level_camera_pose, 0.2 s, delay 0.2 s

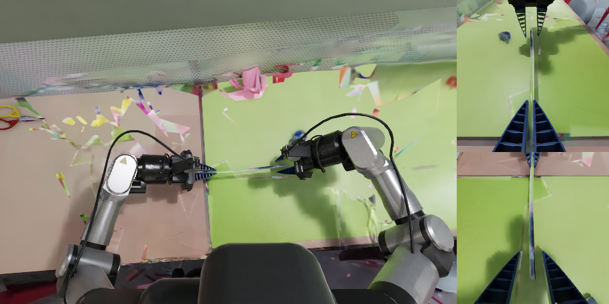R 141 961 229, -67 74 -8, -11 0 99, 31. L -75 966 211, 89 45 8, 9 0 -100, 7. Camera 1023, -2 96 28, 100 2 0
R535740307433574492489500599031 L481741303589545508509500400007

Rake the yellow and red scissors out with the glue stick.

R542734309439579491483498599068 L466741302586548517518503402000
